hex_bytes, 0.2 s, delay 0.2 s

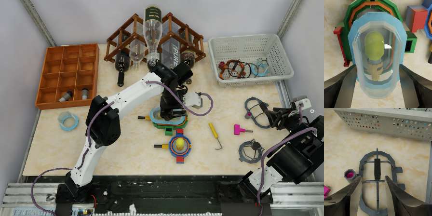R 410 860 457, -36 17 92, 93 8 35, 34. L -5 872 463, 22 97 -4, -6 -3 -100, 63. Camera 957, -3 87 48, 100 4 0

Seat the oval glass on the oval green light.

800800800800800800A0B80480080280F80E804BFA
